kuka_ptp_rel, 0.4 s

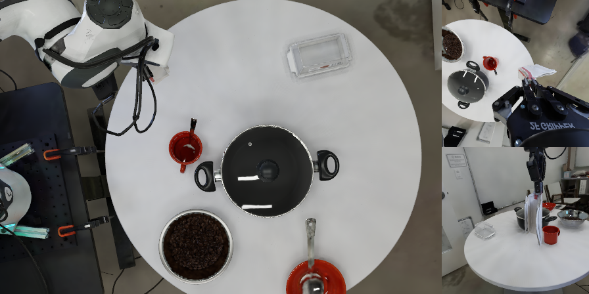R joints 24 -4 2 -134 1 129 9, 434 218 339, -4 1 -100, -29 96 2, 9. Camera 547 -76 1386, 2 7 -100, 98 -22 1

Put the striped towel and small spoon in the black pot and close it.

PTP_REL {A1 0.11, A2 4.79, A3 0.26, A4 -2.39, A5 -0.25, A6 7.09, A7 0.28}
GRIP(0.1)
